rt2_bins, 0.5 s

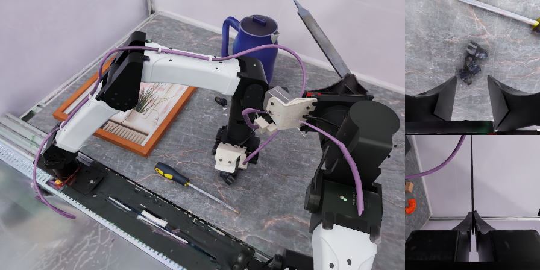R 275 -240 350, 90 43 0, 0 -1 100, 4. L 223 -77 54, -33 -8 -94, -27 96 1, 53. Camera -205 -227 716, 54 31 -78, 50 -87 0

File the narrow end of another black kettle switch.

0 128 128 128 128 128 128 255 123 125 114 128 127 130 91
